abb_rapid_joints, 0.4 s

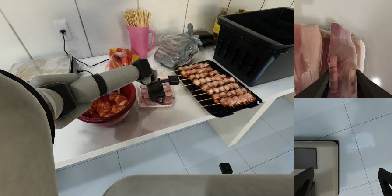R joints 47 31 9 -119 17 49 -1, 236 -282 -252, 29 -1 -96, 0 -100 1, 89. L joints -48 23 -57 -85 5 44 -52, 549 -3 36, 6 -38 -92, -99 -12 -1, 34. Torso joints 687. Base. Camera 66 60 541, 70 1 -71, 0 -100 -1
T_ROB_R: MoveAbsJ [47.5,31.3,9.3,-118.9,16.6,49.1,-1.4], vmax, fine, tool0;
T_ROB_R: g_MoveTo 89.2;
T_ROB_L: MoveAbsJ [-48.4,22.6,-57.4,-85.0,5.4,43.6,-51.9], vmax, fine, tool0;
T_ROB_L: g_MoveTo 34.2;
Set_torso [686.9];
Set_base [0.0,0.0,0.0];

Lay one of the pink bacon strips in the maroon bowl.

T_ROB_L: MoveAbsJ [-48.5,23.8,-57.2,-86.7,6.6,43.8,-52.0], vmax, fine, tool0;
T_ROB_L: g_MoveTo 29.3;
Set_base [0.0,-0.1,0.0];
